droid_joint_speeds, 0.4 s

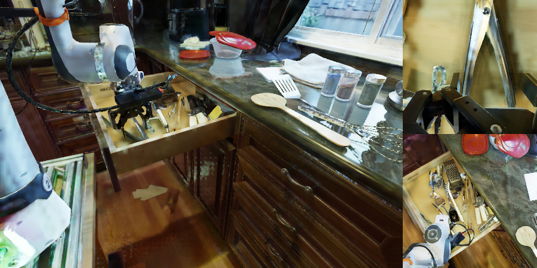R joints 27 12 20 -156 -23 168 -38, 240 307 -132, 0 0 -100, -96 -28 0, 73. Camera 220 -392 293, 31 78 -55, 93 -37 0

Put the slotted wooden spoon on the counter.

[-0.20, -0.51, 0.38, -0.04, 0.88, -0.41, -0.33, 0.14]
